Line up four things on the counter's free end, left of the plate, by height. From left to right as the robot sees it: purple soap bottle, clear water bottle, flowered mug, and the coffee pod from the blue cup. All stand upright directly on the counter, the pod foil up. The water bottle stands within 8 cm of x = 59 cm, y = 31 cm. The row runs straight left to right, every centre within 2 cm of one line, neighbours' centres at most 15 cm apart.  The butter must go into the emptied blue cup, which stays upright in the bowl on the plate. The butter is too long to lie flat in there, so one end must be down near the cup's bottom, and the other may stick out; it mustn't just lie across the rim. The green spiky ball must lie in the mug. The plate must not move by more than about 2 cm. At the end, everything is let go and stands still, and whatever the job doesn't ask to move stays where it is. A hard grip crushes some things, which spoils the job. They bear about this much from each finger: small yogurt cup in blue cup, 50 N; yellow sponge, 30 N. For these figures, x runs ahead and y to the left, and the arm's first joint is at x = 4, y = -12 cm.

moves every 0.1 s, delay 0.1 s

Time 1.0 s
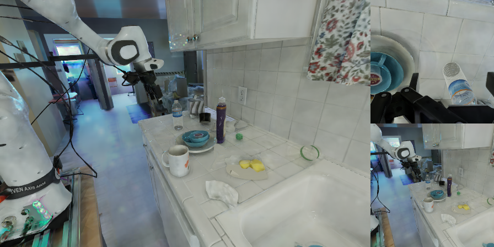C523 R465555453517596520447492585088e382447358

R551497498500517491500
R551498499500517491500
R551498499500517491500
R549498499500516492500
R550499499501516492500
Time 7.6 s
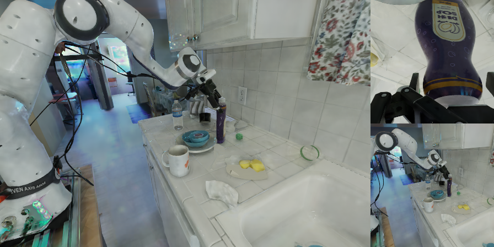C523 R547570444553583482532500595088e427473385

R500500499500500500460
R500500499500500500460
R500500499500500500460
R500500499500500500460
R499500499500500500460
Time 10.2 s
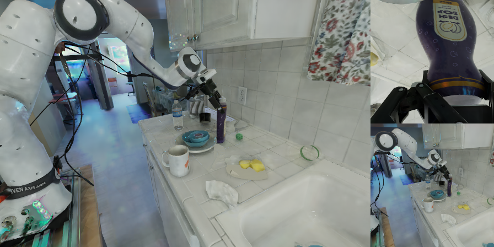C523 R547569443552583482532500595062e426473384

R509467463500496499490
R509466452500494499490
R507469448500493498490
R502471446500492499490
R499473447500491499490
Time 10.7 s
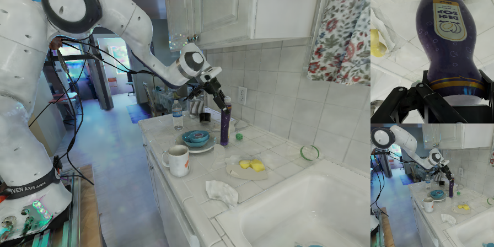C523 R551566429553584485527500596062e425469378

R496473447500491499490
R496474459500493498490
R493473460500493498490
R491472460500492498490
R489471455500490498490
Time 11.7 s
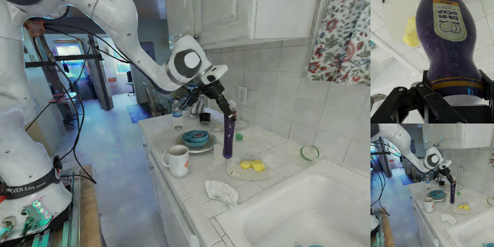C523 R545562400554584496508500600062e415457363

R470462485500491497490
R464461497500490497490
R458459505500489497490
R466462505500491497490
R466461509500491497490
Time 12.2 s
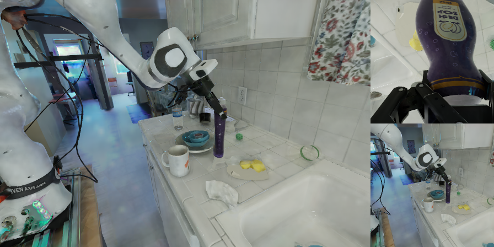C523 R533556398554584502497500600062e404451358

R467461513500490497490
R465461518500489497490
R472464516500491497490
R471464519500490496490
R470464522500489496490
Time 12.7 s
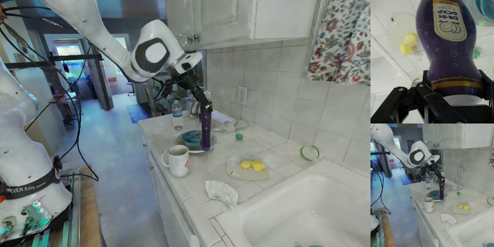C523 R520551404553585508487499599062e393448355

R467463526500488497490
R474465522500490497490
R474465524500490497490
R473465525500489497490
R469465528499488497490
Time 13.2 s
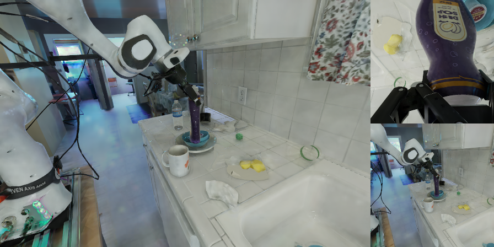C523 R510546413552584515474499597062e384446353

R475467523499490497490
R474467525499490497490
R473466527500489498490
R471466531500488498490
R477468526500490498490
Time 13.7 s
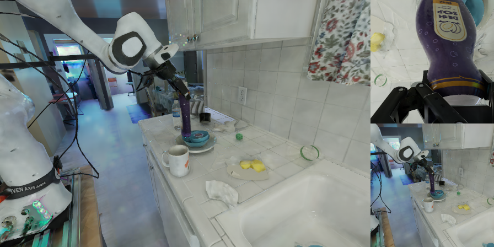C523 R499542423550584521462499592062e377446350

R476468527500490498490
R475468528500489498490
R472467533500488498490
R478469528500490497490
R477469530501489497490
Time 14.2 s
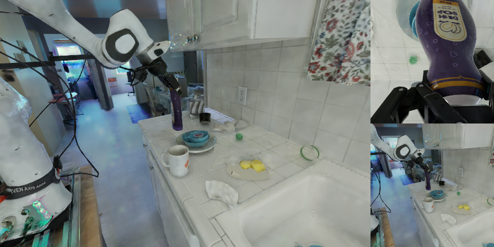C523 R489539433547584527451499587062e374446348

R476469531501488497490
R473469535501487498490
R478470529501490498490
R478470531500489498490
R478469534500489498490
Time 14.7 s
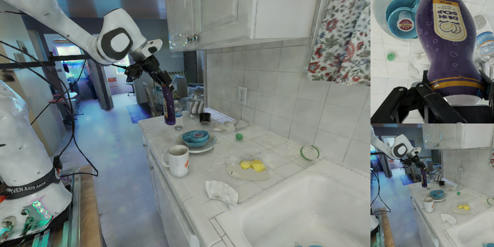C523 R479536443543584533440499580062e372446346

R475468539501487498490
R481468534501489498490
R481468537501489498490
R482468538501489498490
R479468544501487498490
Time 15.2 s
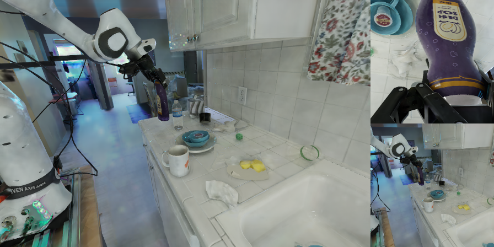C523 R470534454539584538431499572062e372446346

R484470538501489498490
R484472541501489498490
R484474544501489498490
R482475549501487499490
R486476543501489499490
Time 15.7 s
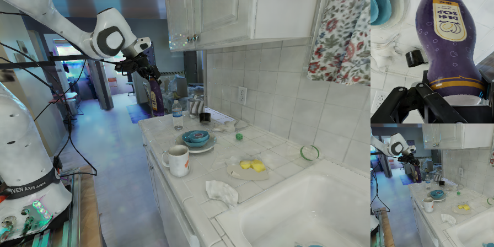C523 R460532465534584543422500562062e373446347

R486476546501489499490
R486477548501489499490
R483477553501488499490
R487477546501490499490
R487479548501489499490
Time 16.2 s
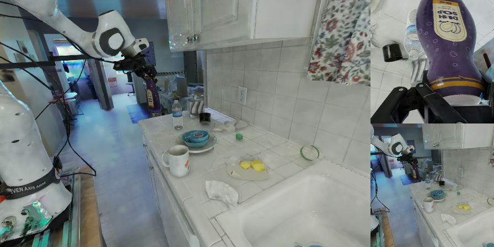C523 R452531478529584547415500553062e377446352

R487480549501489499490
R485481554501488499490
R489481547502490499490
R489483549502490499490
R489485551502489499490
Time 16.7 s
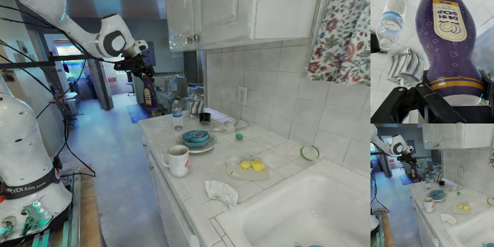C523 R446532491523584549410500543062e381447359

R487485556502488499490
R490484550502490499490
R491487552502490499490
R492489553502490499490
R490491557502489499490
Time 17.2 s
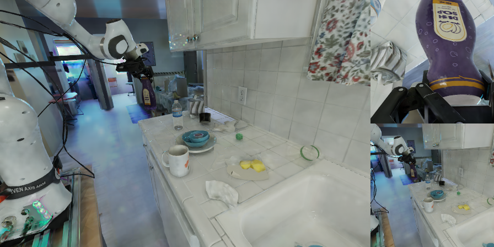C523 R441535504518584551405500532062e385449368

R493489550503491500490
R493492551503491500490
R494495553503490500490
R494498557503489499490
R495494550503491499490
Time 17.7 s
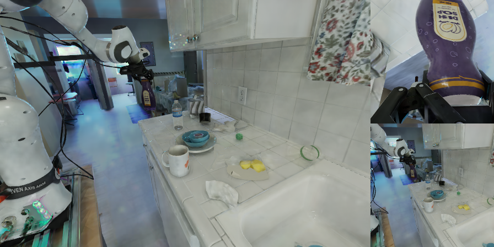C523 R436540517512584552402500522062e390453378

R497499550503492499490
R498502550503491499490
R498506553504491499490
R499501546504492499490
R501506544504493500490
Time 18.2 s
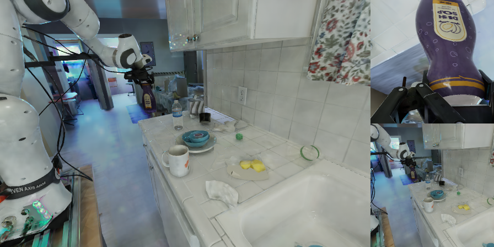C523 R433549528507585552401500513062e395459389

R502509541504493499490
R502511540505493499490
R503508537505493499490
R503506532505494499490
R505501526505496500490
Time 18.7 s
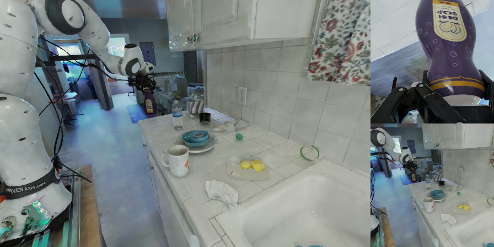C523 R432561536503585552400500506062e399465397

R506496522505497500490
R506493519505497500490
R506490517504497499490
R505488517504498499490
R505487517504498499490
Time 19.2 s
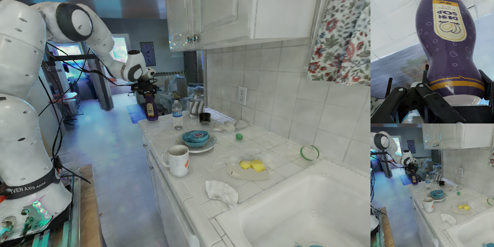C523 R432567537501585552400499503062e401469401

R505487517505498499490
R505488517505498499490
R505486516505498499490
R505483515504498500490
R505483514504499500490
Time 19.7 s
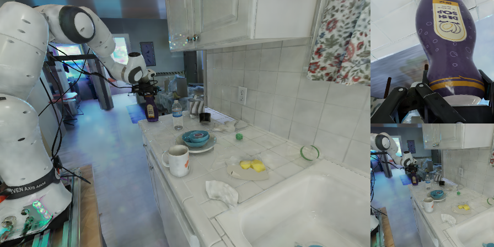C523 R432569538501585553400500502063e402470402

R506483514504499500490
R505483514504499500490
R505483514504499500490
R505484513503499500490
R504487509
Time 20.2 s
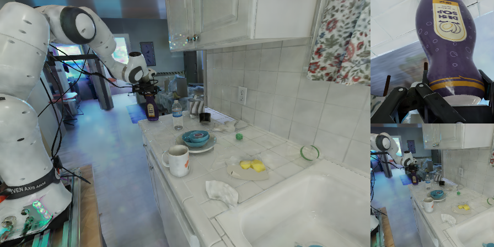C523 R433566540501583555400500502063e403471402

R501493505
R499498501
R498502498
R498502497
R499501497
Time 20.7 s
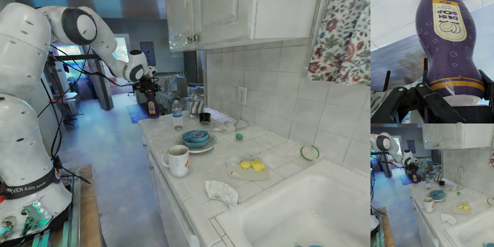C523 R434564542500583556400500501063e403471402

R500500498
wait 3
R500503499
R500506499
R500508499
R500511499
R500512499
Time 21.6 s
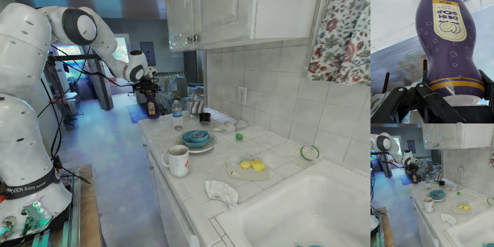C523 R433566542500583555400499501063e403471403

R500513500
R501509500
R501506501
R501503501
R501501502
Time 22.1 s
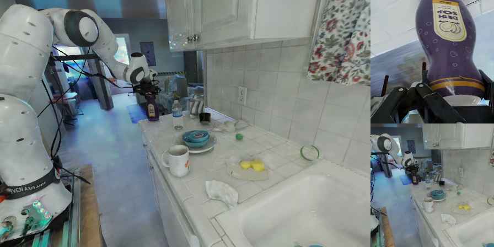C523 R433569541499584554400499501063e404472403

R501501502
R502501502
hold
hold
hold
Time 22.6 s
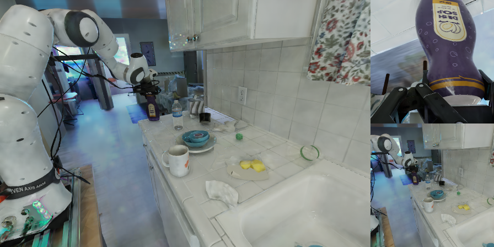C523 R434569542500583556400499501063e404473404

R499501499
R498501498
R498501498
R498501498500500499525
R498501498500500499525
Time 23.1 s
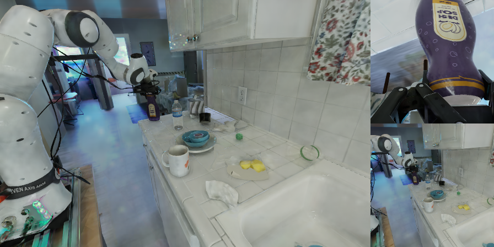C523 R434569542500583556400499502062e404473404

R499501498500500500525
R498502497499500500519
R498504495498500500510
R499504495
R499503495
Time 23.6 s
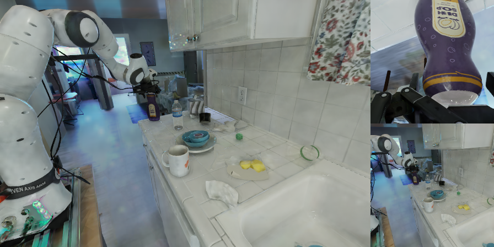C523 R433568543501582557400500501087e404473404

R500502496
R501501497
R501501498
hold
hold
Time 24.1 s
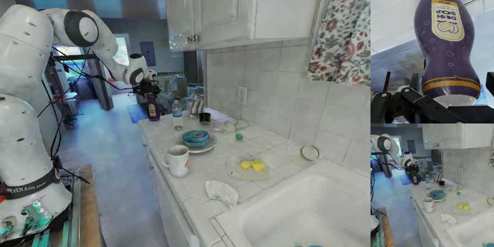C523 R433569542501583556400500501087e403472403

R500496491
R500492483
R500486470
R500481460
R502479452500503501500
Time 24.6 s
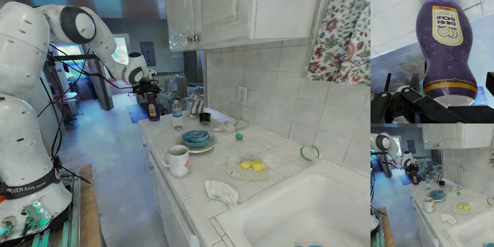C523 R434567536502584555400501502087e402468399

R504479449499505501500
R504483453499506501500
R507486454499508501500
R510489454499510502500
R515491453498512502500
